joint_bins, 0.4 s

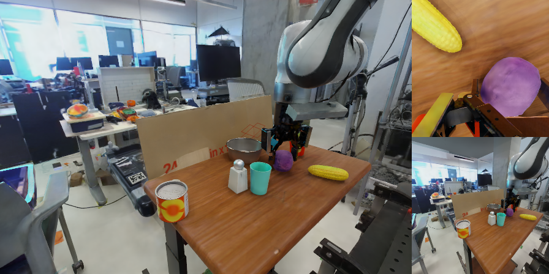R joints -13 33 7 -122 -9 154 20, 566 -50 30, 0 1 -100, 33 94 1, 69. Camera 266 426 293, 77 -54 -34, -57 -82 -1

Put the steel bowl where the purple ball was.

127 128 129 128 127 127 128 237
